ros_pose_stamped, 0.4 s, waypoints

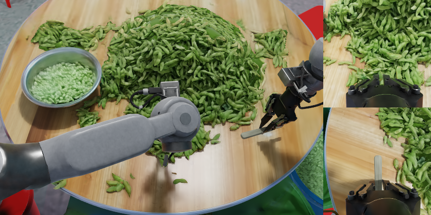R 594 -308 53, -7 33 -94, 98 21 1, 17. L 606 -24 86, 49 -1 -87, -2 -100 0, 8. Camera 113 39 885, 58 -6 -81, -10 -99 0
right_pose: {position: {x: 0.5942, y: -0.3078, z: 0.0532}, orientation: {x: -0.617, y: -0.768, z: -0.111, w: 0.133}}
right_gripper: {position: 0.0166}
left_pose: {position: {x: 0.6059, y: -0.0244, z: 0.0864}, orientation: {x: 0.967, y: -0.009, z: 0.253, w: 0.001}}
left_gripper: {position: 0.0078}

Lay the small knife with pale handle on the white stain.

right_pose: {position: {x: 0.6119, y: -0.3345, z: 0.0235}, orientation: {x: -0.657, y: -0.734, z: -0.115, w: 0.128}}
right_gripper: {position: 0.0136}
left_pose: {position: {x: 0.6220, y: -0.0433, z: 0.0706}, orientation: {x: 0.966, y: -0.018, z: 0.259, w: 0.000}}
left_gripper: {position: 0.0067}
